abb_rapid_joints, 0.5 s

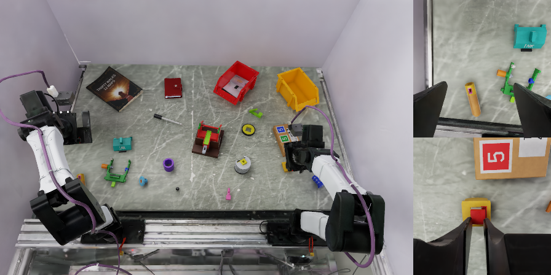R joints -4 68 33 -26 -5 -13, 243 -313 37, 49 6 -87, 17 -99 3, 18. L joints 31 73 65 -50 13 22, 264 432 169, 56 6 -82, 11 -99 0, 90. Camera -200 28 953, 52 -3 -85, 0 -100 3
T_ROB_R: MoveAbsJ [-3.8,67.9,32.5,-25.6,-5.3,-12.6], vmax, fine, tool0;
T_ROB_R: g_MoveTo 17.8;
T_ROB_L: MoveAbsJ [31.4,72.6,64.7,-50.2,13.3,21.5], vmax, fine, tool0;
T_ROB_L: g_MoveTo 89.7;

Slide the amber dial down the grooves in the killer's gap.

T_ROB_R: MoveAbsJ [-4.0,66.4,33.6,-28.2,-5.4,-12.8], vmax, fine, tool0;
T_ROB_R: g_MoveTo 32.9;
T_ROB_L: g_MoveTo 90.4;
